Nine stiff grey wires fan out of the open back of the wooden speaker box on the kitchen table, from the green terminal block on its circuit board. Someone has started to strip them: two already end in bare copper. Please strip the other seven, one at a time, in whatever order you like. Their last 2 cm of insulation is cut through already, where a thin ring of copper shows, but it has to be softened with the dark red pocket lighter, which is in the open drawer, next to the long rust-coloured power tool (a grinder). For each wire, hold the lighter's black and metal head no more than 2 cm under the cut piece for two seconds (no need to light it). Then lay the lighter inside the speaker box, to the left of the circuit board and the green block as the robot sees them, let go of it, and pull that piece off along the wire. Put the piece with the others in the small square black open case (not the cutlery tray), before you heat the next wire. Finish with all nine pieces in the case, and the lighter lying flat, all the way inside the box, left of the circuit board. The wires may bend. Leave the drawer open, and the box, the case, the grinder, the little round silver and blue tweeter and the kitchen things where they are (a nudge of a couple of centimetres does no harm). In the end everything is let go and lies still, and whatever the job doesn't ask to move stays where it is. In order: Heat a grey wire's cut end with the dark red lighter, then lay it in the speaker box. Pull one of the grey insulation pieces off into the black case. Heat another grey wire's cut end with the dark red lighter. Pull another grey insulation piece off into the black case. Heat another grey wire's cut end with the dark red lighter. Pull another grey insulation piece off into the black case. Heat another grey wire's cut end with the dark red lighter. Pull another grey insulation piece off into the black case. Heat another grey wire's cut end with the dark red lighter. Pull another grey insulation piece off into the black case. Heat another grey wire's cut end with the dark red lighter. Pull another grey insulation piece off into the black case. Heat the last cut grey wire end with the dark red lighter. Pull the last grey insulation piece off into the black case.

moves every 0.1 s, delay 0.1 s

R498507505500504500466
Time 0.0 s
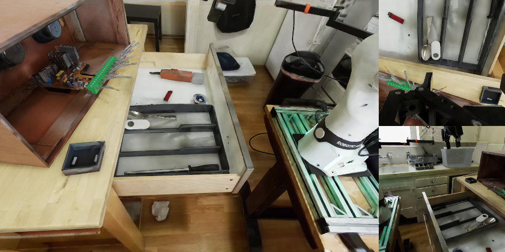C548 R509533359474596510517515403088e646472344

R496515511499509500466
R492526519499515501469
R488533527499519501479
R486538532500522501489
R486539534500523501500
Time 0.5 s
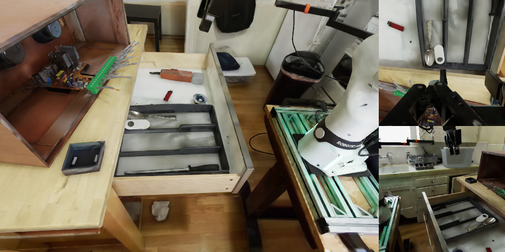C548 R508540362475596511504512401055e644471344

R486539534501523501500
R486538534501523502500
R486537533501523502500
R486537533501523502500
R486537533501523502500
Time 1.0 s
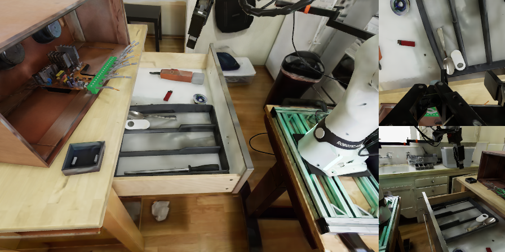C548 R504555373478596515476510404054e634469343

R486537533501523501500
R486538532501523501500
R485538532501523502500
R484537532501523502500
R483537533501523502500
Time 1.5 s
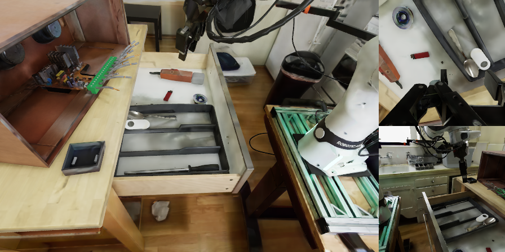C548 R501569383483596520449508414054e622469345

R483536533502523502500
R481536534502523502500
R481536534501523502500
R480536534501523502500
R480536534501523502500
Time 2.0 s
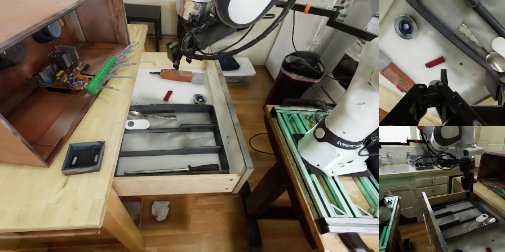C548 R498584393487596524426507433054e609470349

R480537535502523502500
R480537535502523502500
R480538536502523502500
R480538536502523502500
R480538537502522503500
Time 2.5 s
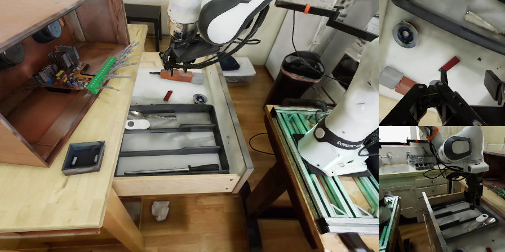C548 R494598403493596526410506457054e595475354

R480538537502522503500
R480538536502522502500
R480538536503523502500
R479538535503523502500
R479539535503522502500
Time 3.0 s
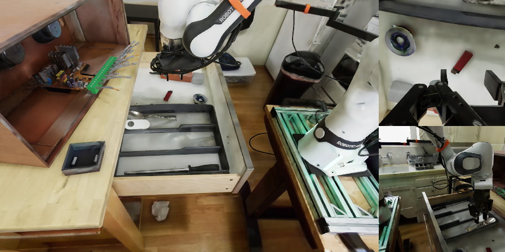C548 R490612414499596528401504485054e581483359

R479538533503521502500
R482528524502516502500
R483524521502515502500
R484520518501514502500
R485518517501513502500
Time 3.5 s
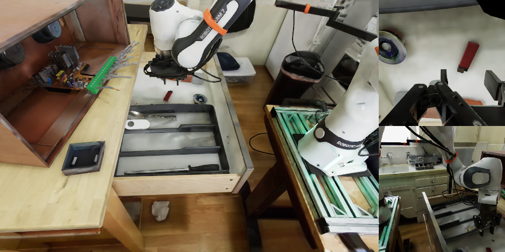C548 R486624423504595530400503507054e570493363

R487516515501511501500
R489514513501510500500
R491512510501509500500
R492510509500508500500
R494508508500507499500
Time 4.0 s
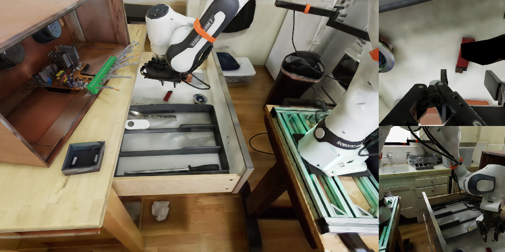C548 R483630427506595530402500518054e565499365

R495507508500507499500
R495505507500506499500
R496504506500505499500
R496504505500505499500
R497502504500504499500
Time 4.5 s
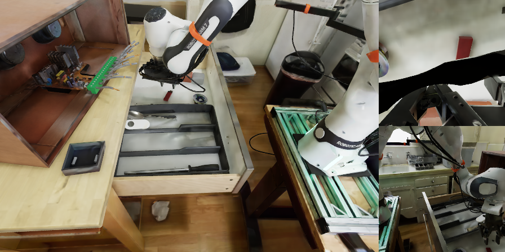C548 R482633429507595530403500523054e563502366

R498501503500503499500
R499500502
R499499502
R499499501
R499499501
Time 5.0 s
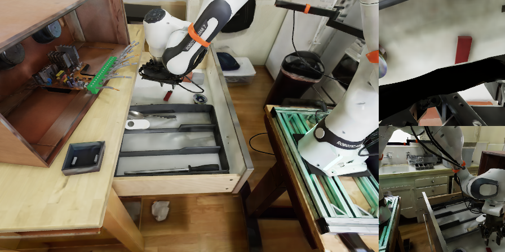C548 R482633430507595530403500525054e562502366

R499499501
hold
hold
hold
hold
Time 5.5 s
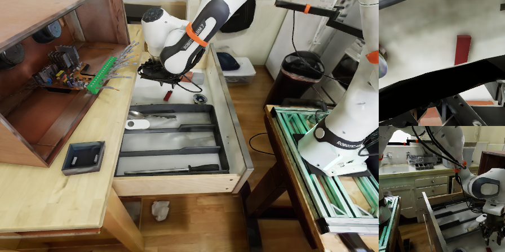C548 R481633430508595530403500526054e561503366

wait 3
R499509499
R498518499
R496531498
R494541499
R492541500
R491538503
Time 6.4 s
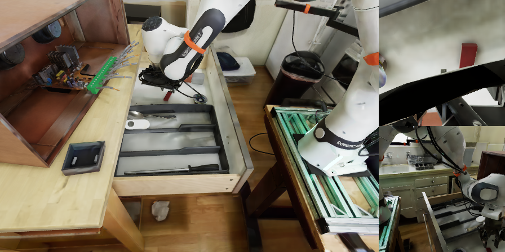C548 R482641429511595529404503527054e559507366

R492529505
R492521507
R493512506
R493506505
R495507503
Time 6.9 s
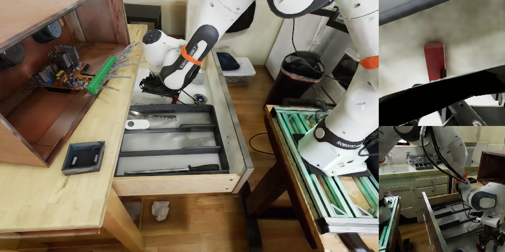C548 R481649430511595529404503527054e555513367

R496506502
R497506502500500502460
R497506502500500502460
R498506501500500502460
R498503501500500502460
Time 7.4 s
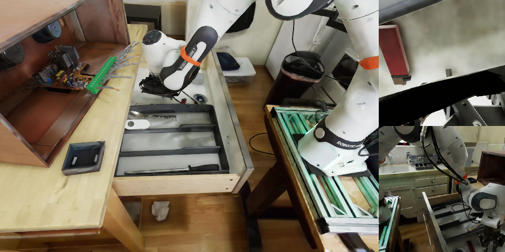C548 R481650430510595530404502527037e555514367

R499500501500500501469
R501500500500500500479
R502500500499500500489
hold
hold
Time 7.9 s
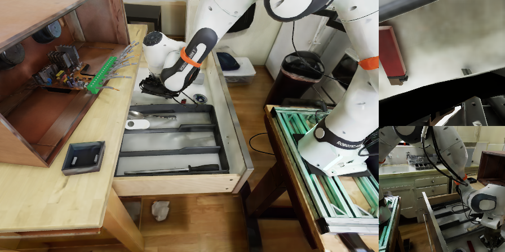C548 R480651431508595530404500527000e555515367

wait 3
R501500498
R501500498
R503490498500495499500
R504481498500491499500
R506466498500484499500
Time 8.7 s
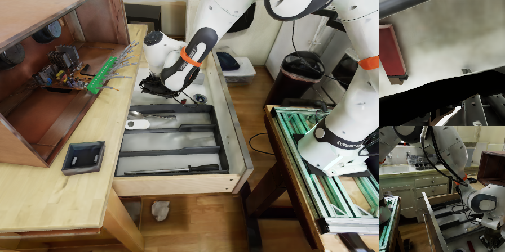C548 R480651431508595530403500526000e555514368

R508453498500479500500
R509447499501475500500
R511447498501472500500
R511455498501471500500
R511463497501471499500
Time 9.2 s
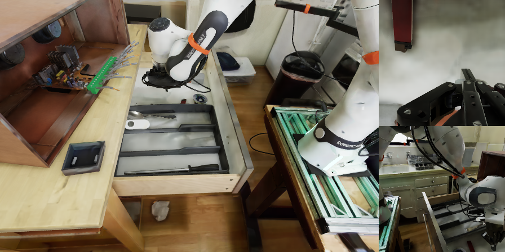C548 R480639433500595530400500501000e561506369

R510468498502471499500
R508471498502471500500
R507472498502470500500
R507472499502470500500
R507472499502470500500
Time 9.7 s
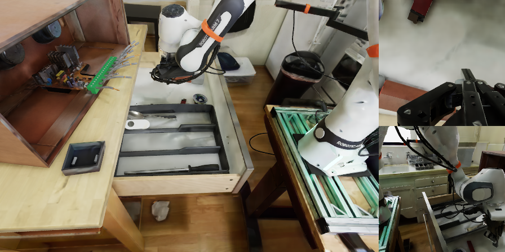C548 R481630433489595529405499468000e569498372

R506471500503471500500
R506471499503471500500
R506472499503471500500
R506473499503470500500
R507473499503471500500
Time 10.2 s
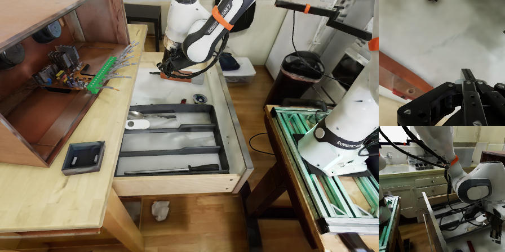C548 R481622435479595524422499437000e577493377

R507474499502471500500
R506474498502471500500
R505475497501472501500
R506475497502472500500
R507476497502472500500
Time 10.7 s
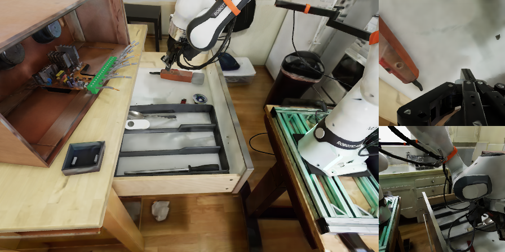C548 R481614437470594517448499414000e586490382

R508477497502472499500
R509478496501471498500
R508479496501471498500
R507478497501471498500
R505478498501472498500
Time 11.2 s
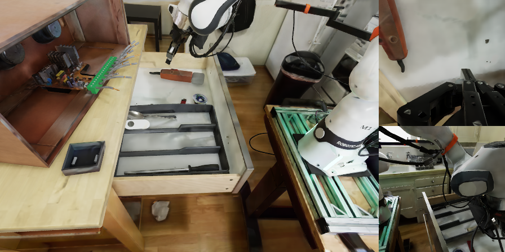C548 R481606438463593507480499402000e594489387

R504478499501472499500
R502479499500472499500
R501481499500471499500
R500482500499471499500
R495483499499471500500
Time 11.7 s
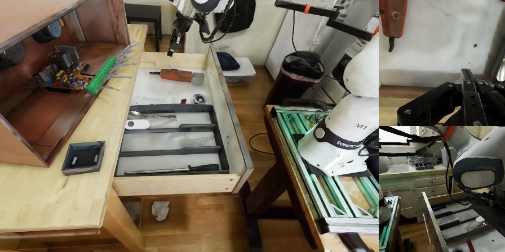C548 R483597439463593496514501401000e600488390

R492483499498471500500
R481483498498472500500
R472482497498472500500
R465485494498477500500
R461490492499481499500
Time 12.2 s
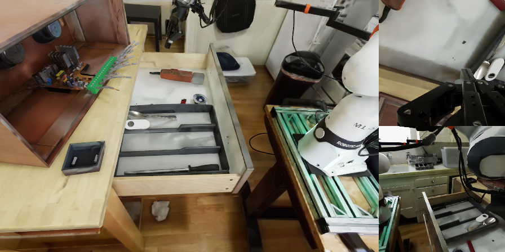C548 R479589439466592484545501411000e601491394

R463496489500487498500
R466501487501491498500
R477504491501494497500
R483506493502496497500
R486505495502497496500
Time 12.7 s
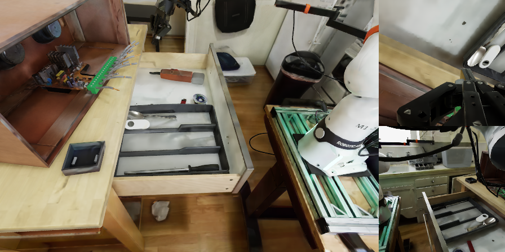C548 R467585434466591477556500417000e595497398

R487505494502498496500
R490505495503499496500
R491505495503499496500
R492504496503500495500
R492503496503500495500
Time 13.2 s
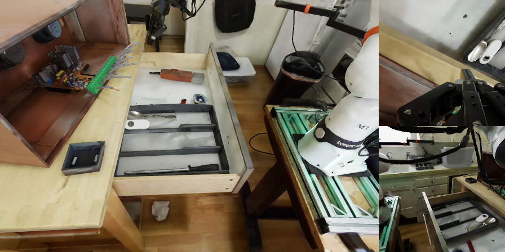C548 R463584432465591476558501418000e592499398

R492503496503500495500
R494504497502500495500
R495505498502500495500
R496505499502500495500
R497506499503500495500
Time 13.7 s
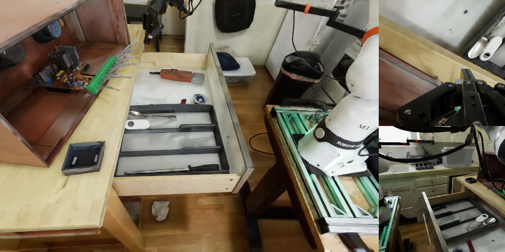C548 R461583430466591476558500418000e591499397

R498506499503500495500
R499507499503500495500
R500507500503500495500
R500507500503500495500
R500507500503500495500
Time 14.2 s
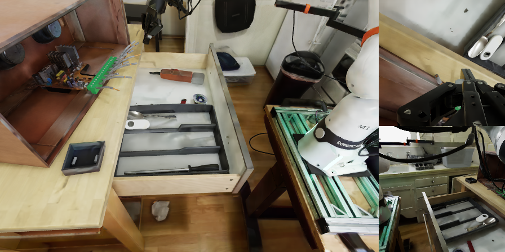C548 R461583430466591476558500419000e590500397

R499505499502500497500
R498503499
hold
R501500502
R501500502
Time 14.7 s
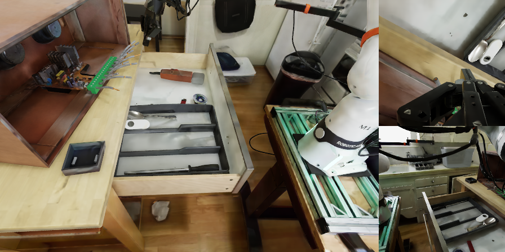C548 R460584430469593478558500419000e588500396

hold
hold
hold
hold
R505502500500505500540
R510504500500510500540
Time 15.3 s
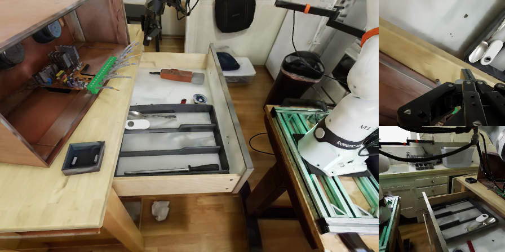C548 R460585430469593478558500418001e588500396

R517508501501517499540
R523511501501522500534
R530511500502526499524
R534510499502527499515
R537508498502528499505
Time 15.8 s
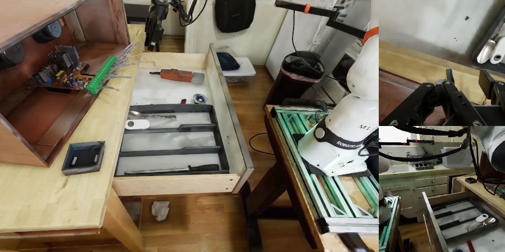C548 R463589432466593484539499408043e591497395

R538508498502529499500
R539508499502529499500
R539509499502529499500
R537509498502529499500
R534510497502529499500
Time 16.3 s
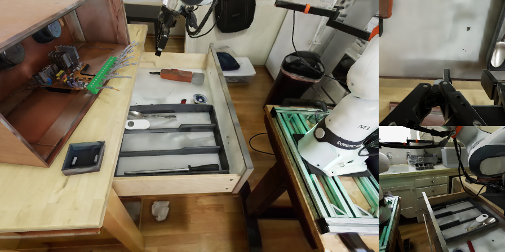C548 R472593432465594496507499400046e594489388

R531510495501529499500
R530511495502529500500
R528512495502529500500
R528514495502528499500
R526515494502528499500
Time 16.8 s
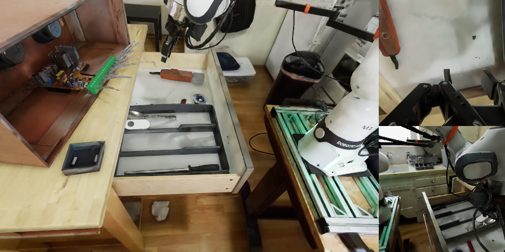C548 R480600431468595507472498404046e593485380

R524516494502528500500
R521517493502528500500
R520518492502528501500
R519518491501528501500
R518518490501528501500
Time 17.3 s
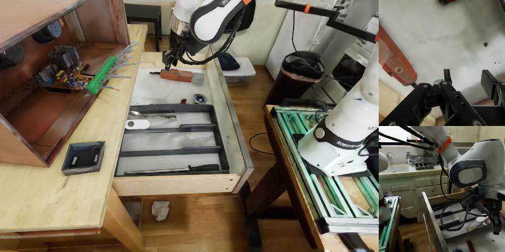C548 R485608429476595518441500419046e589484375

R518518490500527501500
R516519490500527501500
R516520491500527502500
R515523491500527501500
R515525491499527501500
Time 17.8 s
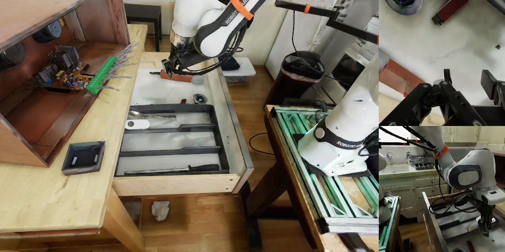C548 R490615425484595526417502444046e584485370

R515526491499527501500
R516526491499528500500
R516526492499528500500
R515524492499527500500
R514522494499524500500
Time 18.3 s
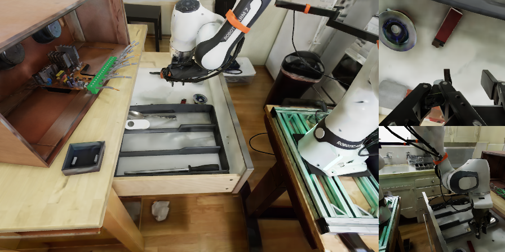C548 R493625421493596528403500474046e578487367

R512517496499520500500
R510515498499517500500
R508512498499515500500
R507511498499514500500
R507511497499513500500
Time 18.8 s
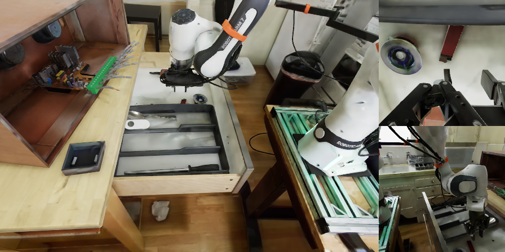C548 R496631419499596529400500496046e575489366

R506509497499511500500
R506509497498510499500
R506509497498511499500
R505507498498509500500
R504505498498506500500
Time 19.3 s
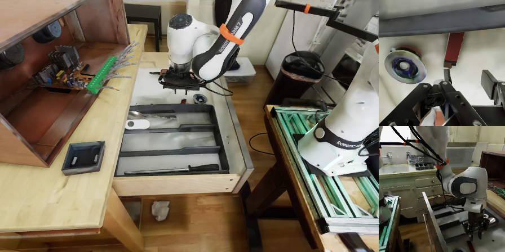C548 R497633419502596529400500507046e573491365

R504504498498504500500
R504502499498503500500
R504502499499503500500
R504502499499503500500
R504502499
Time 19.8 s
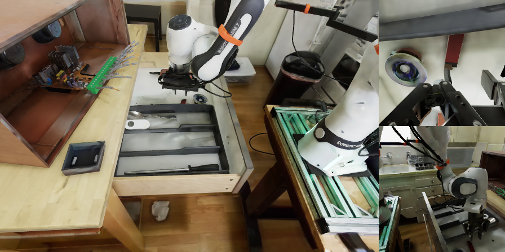C548 R497634419503596528400500509046e572491365

R503502498
R503501498
R502500498
R502500499
R502499499
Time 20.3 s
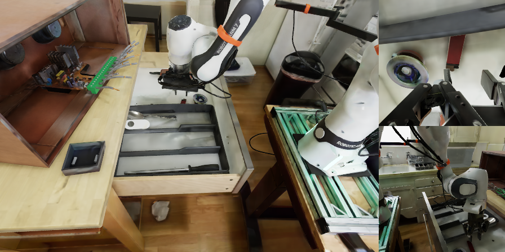C548 R498635418504596528401501511046e572492365

R502499499
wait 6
R501507499
R502516497
R503525496
R501530497
R499531498
R497529500
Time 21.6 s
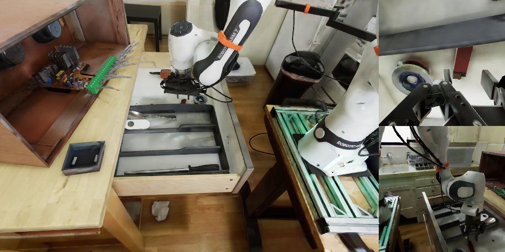C548 R501639416505596527401502512046e570493364

R495525502
R494521503
R493518504
R492516504
R491516504
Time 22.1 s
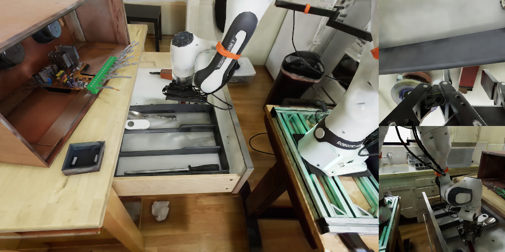C548 R502646415505596526401502512046e567496365

R490515505
R490514505
R490513506
R490511506
R490509506
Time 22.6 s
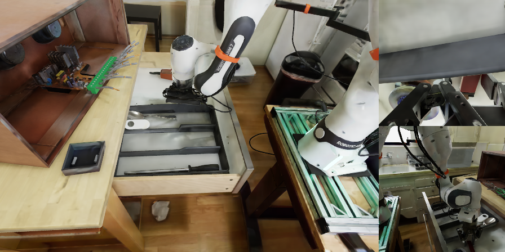C548 R502649415505596526401502512046e565498365

R491508505
R491508505
R493507504501498501460
R495506503501499501460
R497503502500499500460
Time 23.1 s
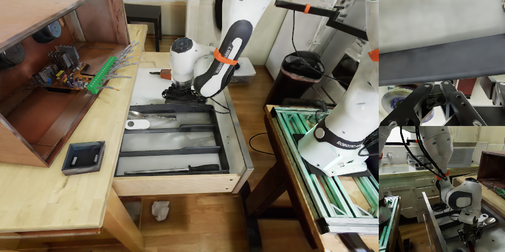C548 R500650416504596527401501511038e564500365

R499500502500500500467
R501499501500500500476
R502499500500500500477
R502499500500500500477
hold
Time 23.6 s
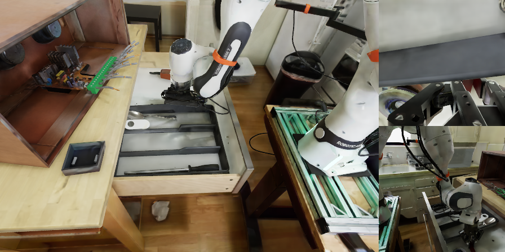C548 R499651416503596528401500511023e563501366

hold
hold
hold
hold
hold
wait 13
